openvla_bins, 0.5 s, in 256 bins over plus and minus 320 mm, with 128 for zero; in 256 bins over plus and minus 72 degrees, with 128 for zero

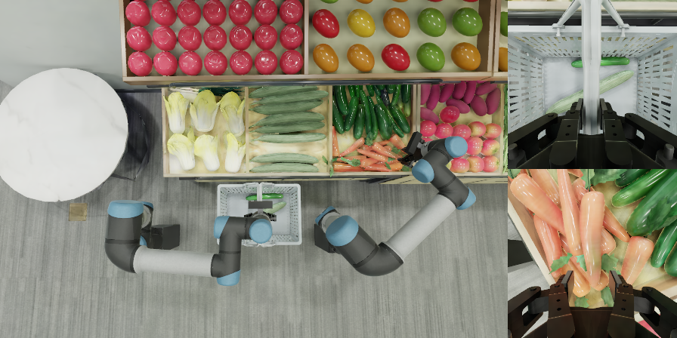R 668 -64 1317, -15 5 99, 47 -88 12, 42. L 25 193 1241, 0 -4 100, 100 -1 0, 17. Camera 1651, 0 -14 -99

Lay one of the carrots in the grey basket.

127 128 135 128 128 126 127 128 128 128 128 128 128 0
